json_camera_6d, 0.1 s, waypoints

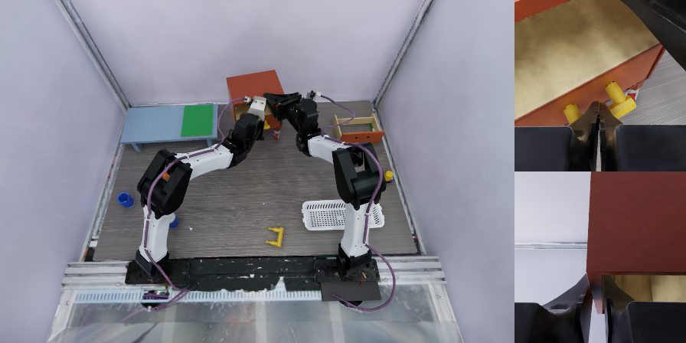R 39 -262 950, -47 -76 45, 1 51 86, 8. L 8 -179 1005, 30 -65 70, 95 26 -16, 2. Camera 929, -1 -51 -86
{"right": {"position": [0.039, -0.262, 0.950], "rotation": [0.881, -0.413, 0.230, 0.012, 0.507, 0.862], "gripper": 0.008}, "left": {"position": [0.008, -0.179, 1.005], "rotation": [0.076, -0.710, -0.701, 0.952, 0.261, -0.161], "gripper": 0.002}}

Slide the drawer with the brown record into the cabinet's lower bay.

{"right": {"position": [0.039, -0.261, 0.952], "rotation": [0.884, -0.408, 0.229, 0.014, 0.511, 0.860], "gripper": 0.034}, "left": {"position": [-0.002, -0.148, 0.979], "rotation": [0.079, -0.713, -0.697, 0.950, 0.266, -0.165], "gripper": 0.003}}
